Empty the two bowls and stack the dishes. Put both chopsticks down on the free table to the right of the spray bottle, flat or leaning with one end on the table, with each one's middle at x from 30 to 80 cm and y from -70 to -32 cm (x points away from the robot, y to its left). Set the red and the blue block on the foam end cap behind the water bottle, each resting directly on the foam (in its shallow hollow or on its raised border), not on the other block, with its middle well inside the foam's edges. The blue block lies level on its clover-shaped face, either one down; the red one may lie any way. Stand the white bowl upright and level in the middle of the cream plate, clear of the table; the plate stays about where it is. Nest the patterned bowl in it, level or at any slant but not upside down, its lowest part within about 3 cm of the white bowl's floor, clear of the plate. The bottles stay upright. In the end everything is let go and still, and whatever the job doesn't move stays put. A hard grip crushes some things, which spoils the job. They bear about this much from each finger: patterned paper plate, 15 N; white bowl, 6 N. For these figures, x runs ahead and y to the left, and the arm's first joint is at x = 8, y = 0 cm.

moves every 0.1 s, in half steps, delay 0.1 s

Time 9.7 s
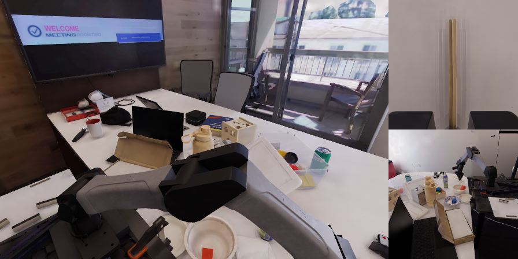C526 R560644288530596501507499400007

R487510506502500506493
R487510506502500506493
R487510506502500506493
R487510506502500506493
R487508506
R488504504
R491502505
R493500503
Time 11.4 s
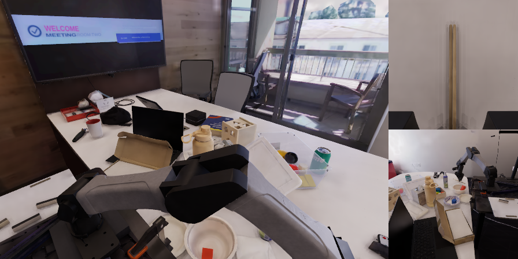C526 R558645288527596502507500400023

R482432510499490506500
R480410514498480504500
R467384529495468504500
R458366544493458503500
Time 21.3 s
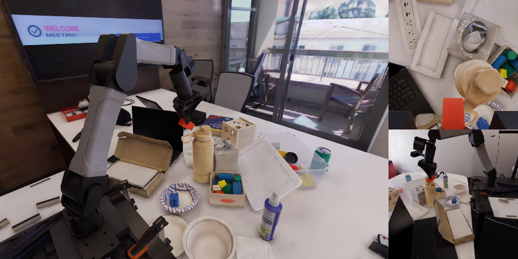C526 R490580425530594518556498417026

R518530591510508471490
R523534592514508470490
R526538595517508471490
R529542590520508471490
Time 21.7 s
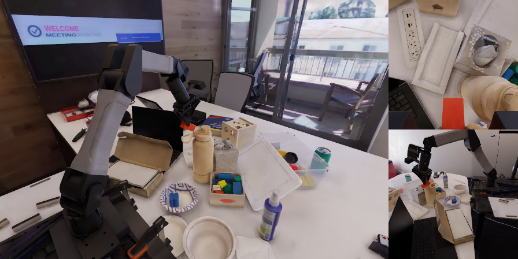C526 R491588436541589517555491417026

R532544587520510471490
R536546582523510471490
R539550577524510473490
R540554568524508473490
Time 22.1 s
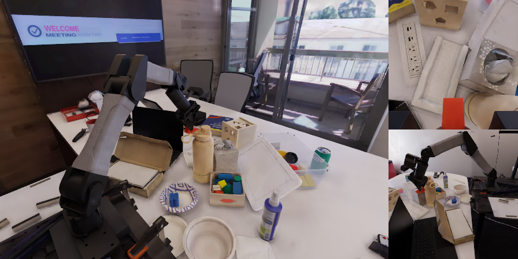C526 R495598445552583520552488415026

R540564558521508475490
R535578546515508477490
R533586543514506479490
R529588536510504481490
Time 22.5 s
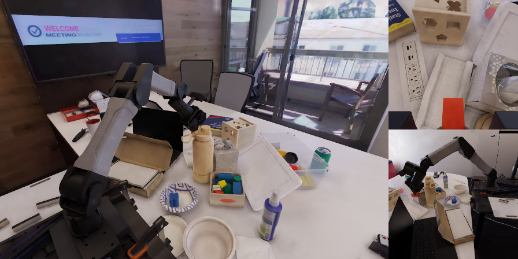C526 R501608452562574524547489413026

R528582531507502484490
R521556526508502488490
R520544522507502489490
R522530524508502491490
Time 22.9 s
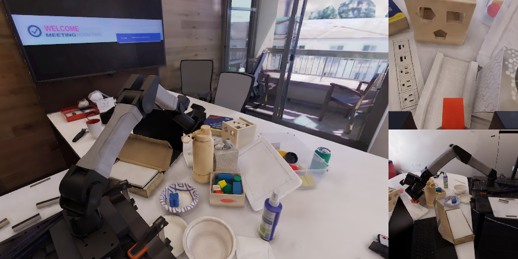C526 R504622454567571524545487412026

R520526525508500491490
R519526523506500492490
R515516524508500494490
R516506526508500494490
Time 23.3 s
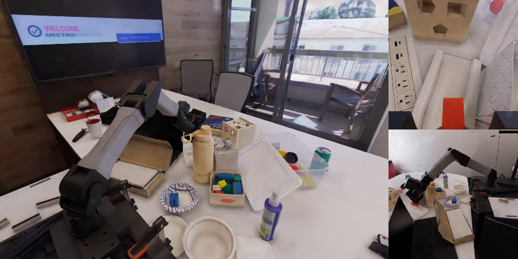C526 R505628454568569524545486412026

R519498526509500495490
R521498526509500495490
R520502522507502497490
R521508516505502496490
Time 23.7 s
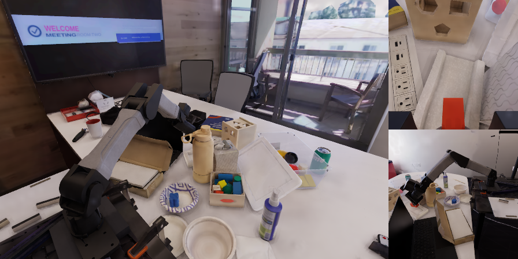C526 R506630456569568525545487412026

R519508513
R516504510
R516498510
R514492511506502498490
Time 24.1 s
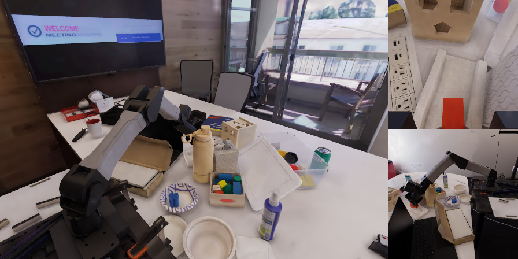C526 R507632457569568525545486412026

R514490511506502498490
R514492511506502498490
R513492513506502498490
R510494510
R508496506
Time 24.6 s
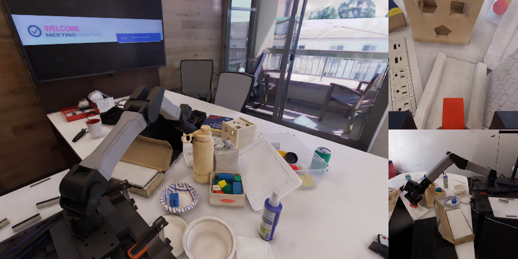C526 R508631457569567525545487412026

R501502502
hold
hold
hold
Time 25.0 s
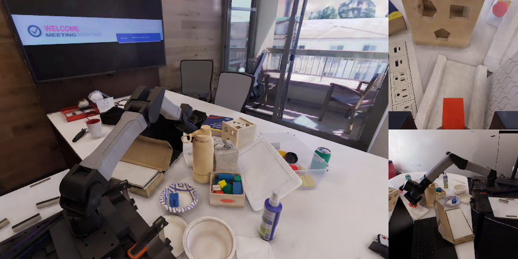C526 R509631458570567526545488411026

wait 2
R504514505
R508528509
R510540512
R510546510500500500490
R508536504
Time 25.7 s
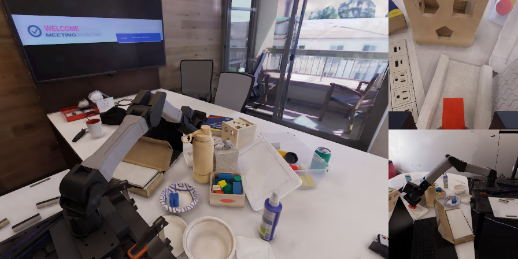C526 R510636460570567526544488411026

R506522501
R503512500
R502514496
R501514494
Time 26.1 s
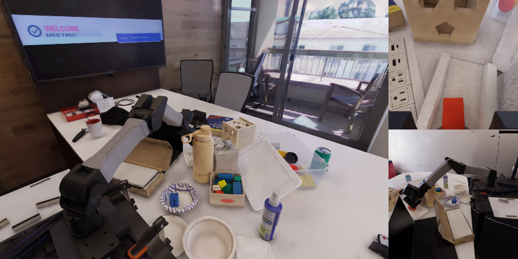C526 R511639461571566527544489411026

R499516493
R498516491495498504514
R498516491495498504514
R493492485493498503511
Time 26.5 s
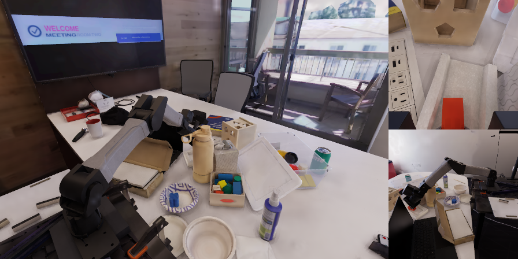C526 R511639461571565527544489411034

R488464482493500503500
R466426468489500506500
R446388456488502507500
R418354450487502506500
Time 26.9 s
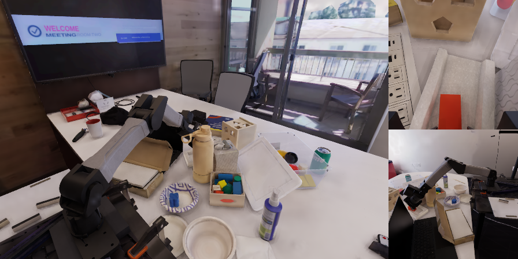C526 R510639457570567524544486411038

R437366474
R416370476495500504500
R399390458491500508500
R383400425482500512500
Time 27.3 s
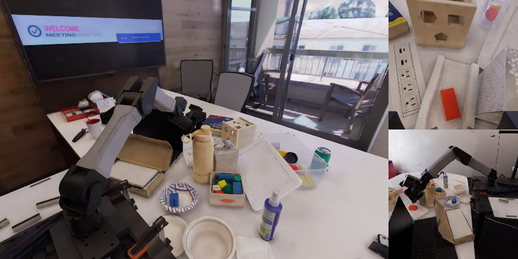C526 R502620455570567523543486411038

R378394414481496515500
R382384413487494516500
R399388414493492516500
R413402416497492518500
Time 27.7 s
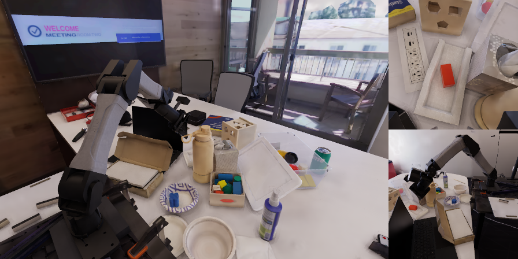C526 R486607446566572521546482413038

R428428414499488521500
R434450412500484526500
R445470403503484529500
R457478403506484529500
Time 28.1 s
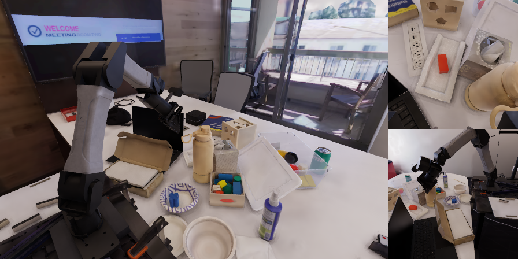C526 R478596435561575524551486415038

R468484407509488526500
R482488411512494524500
R483496416514500520508
R479506417512504518508
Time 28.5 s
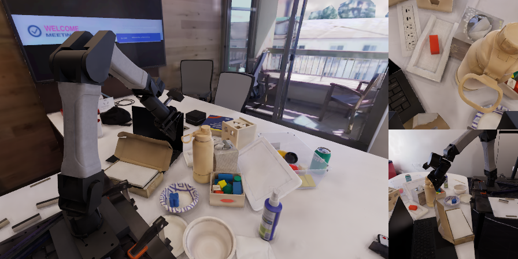C526 R476596419553581525553492415039

R476516419513510516506
R477522421511516514500
R478528422513522513500
R479532427513526513500
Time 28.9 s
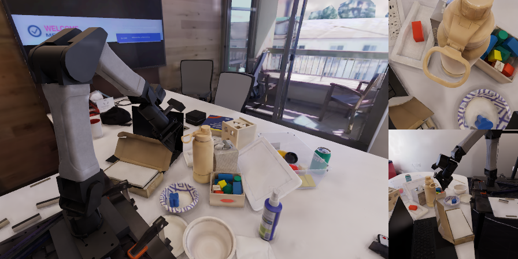C526 R474600405550583522548495412047

R480536431513528510500
R480538434512530508500
R481542433511530507500
R487540436509530505500
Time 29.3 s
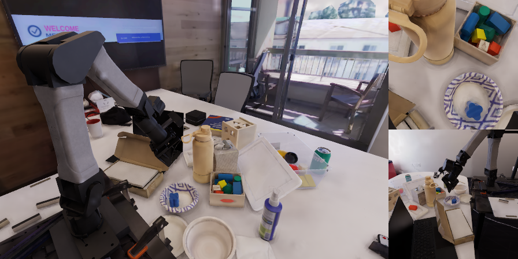C526 R472608393549585516536497407047

R492524452510524502500
R495518463510520502500
R497516471510516500500
R498518468508516501500
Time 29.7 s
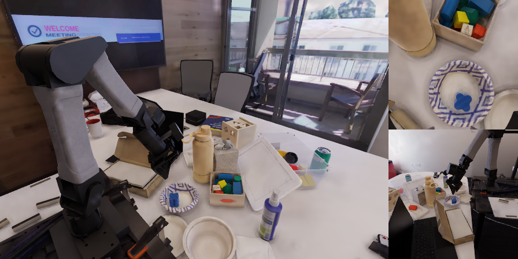C526 R471614385549587511526498404047

R495518468506514501500
R494512474506512501500
R495514478504508502500
R495514478501508502500
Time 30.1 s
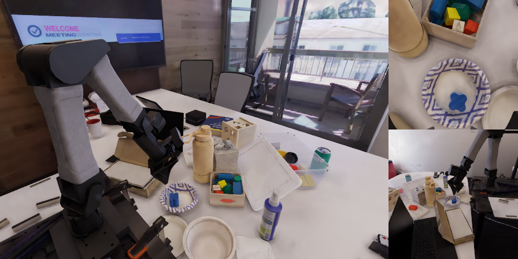C526 R471617383549586510521499402047

R495518475501506502500
R491522474500506503500
R490526469497506505500
R490524469497506505500
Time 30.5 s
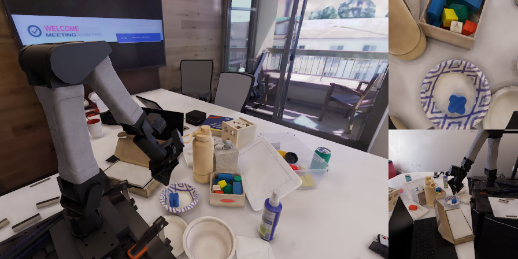C526 R472619382550586510519500402047

R490518475498504504500
R488512479
R486510480
R486510480
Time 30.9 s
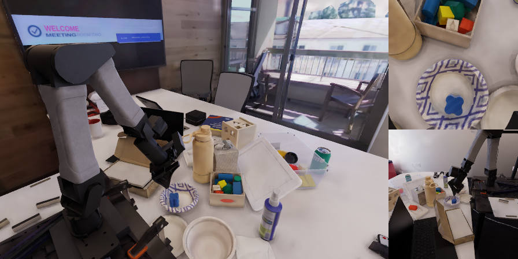C526 R473620381550586509518500402047

R485510479
R485510479497502505500
R486508480
R492502491
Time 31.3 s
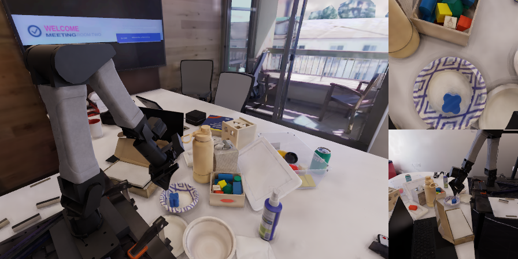C526 R472621379550586509518499402047

R493500495
R496498498
R496498498
R496498498
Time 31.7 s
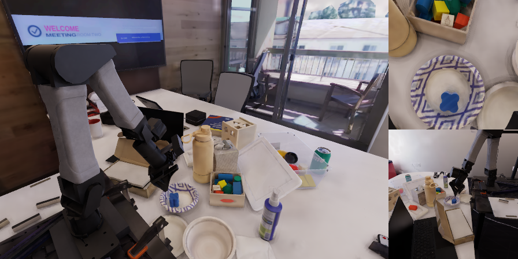C526 R471622379549587508517499401047

R496498498
R496498498
R497496500
hold
hold
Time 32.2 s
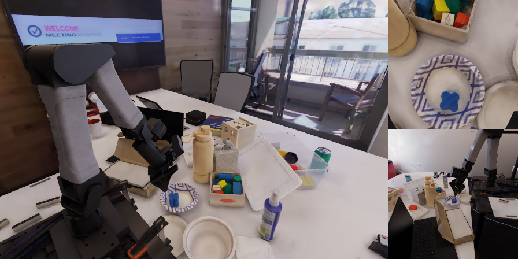C526 R471621379549587508517500401047

hold
hold
hold
hold
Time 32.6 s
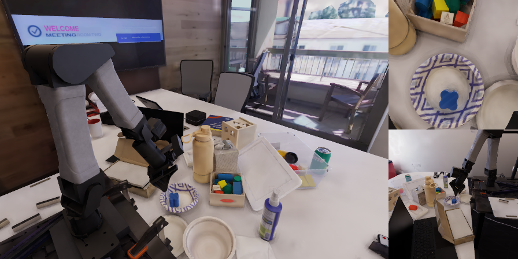C526 R471621378548587508517499401047

hold
R513516516505508496505
R524532529511516494505
R528554529509520495500
R536564528506520495500
R542554536508516491500
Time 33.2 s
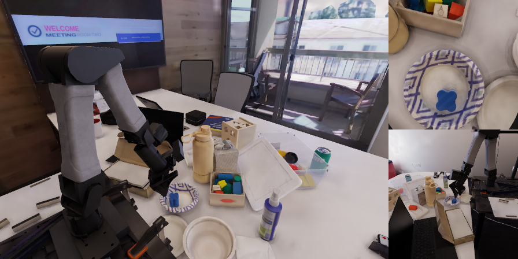C526 R470627377546589503512498401051

R547544545511512488500
R548538546513508487500
R547540539511506486500
R540534530508504488500
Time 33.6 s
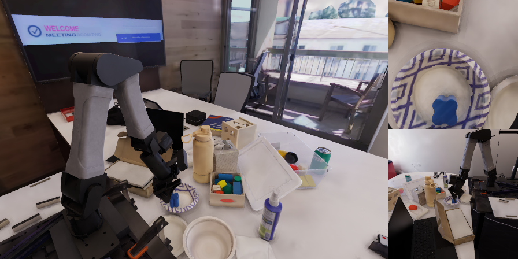C526 R473636378546589501506498400051

R533526522505502491500
R528518516502502490500
R527512517502500490500
R525510518502500490500
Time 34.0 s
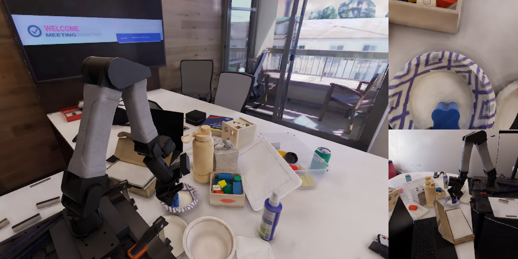C526 R475639379546589500504498400051

R525508518502500490500
R524508517502500490493
R523508515502500490493
R521508516502500490487
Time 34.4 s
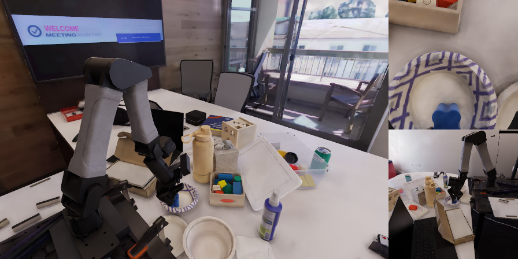C526 R475640379546589501504499400044

R520506515502500490487
R513488500496500495487
R503470485489500499487
R497436490487498500493
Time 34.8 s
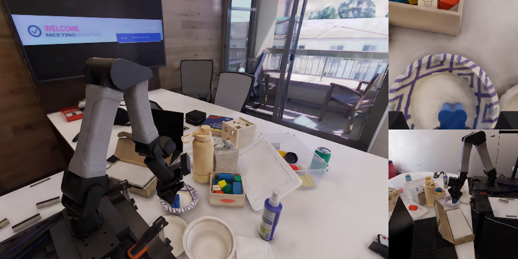C526 R476640379547588500504499400033

R495404497487496500493
R496378529492490496493
R494372549492486496490
R481378562490480498490
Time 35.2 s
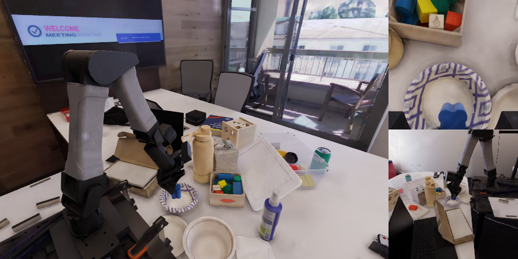C526 R477626383548588501505498400033

R475384561487478497490
R471388560486476499490
R472388564485474497490
R472392574486472496490
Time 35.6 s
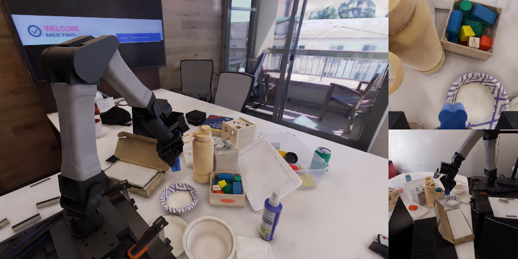C526 R476608399550586508516500401032

R474400583488468494490
R474430570485468494490
R473462553478468495490
R472484541473468496490
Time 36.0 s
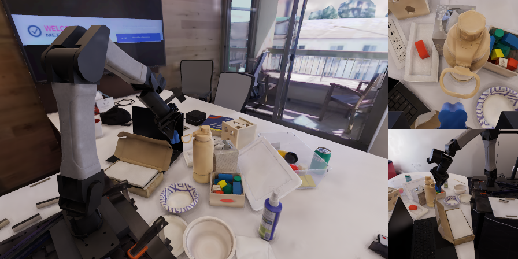C526 R475590418553583519529504404032

R471488544472466494490
R476490556477464493490
R478492565481462492490
R485506567485464494490
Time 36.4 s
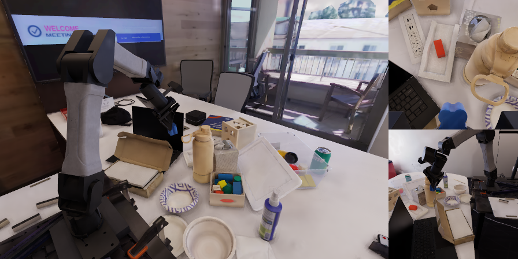C526 R472587430552583522543497410032

R492518566486464496490
R504538562489466499490
R511550561491468502490
R519562555495472507490
